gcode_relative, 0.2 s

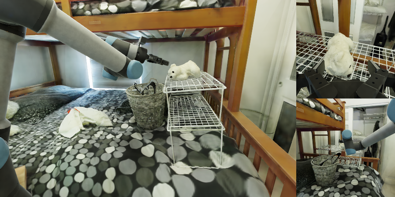R 695 101 446, 84 -43 -33, -44 -90 3, 85. Camera 150 -478 502, 57 76 -30, 80 -60 -2

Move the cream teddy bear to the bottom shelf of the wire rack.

G91 G1 X2.2 Y13.2 Z1.0 A-0.3 B-2.7 C0.4 S84.9
